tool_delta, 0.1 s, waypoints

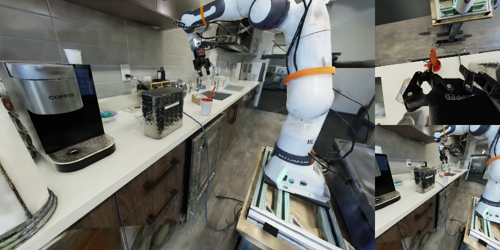R 119 72 964, 34 93 -16, -63 10 -77, 83. Camera 354, 2 40 91, 100 -5 0

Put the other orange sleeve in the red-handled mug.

R525524496494490500504
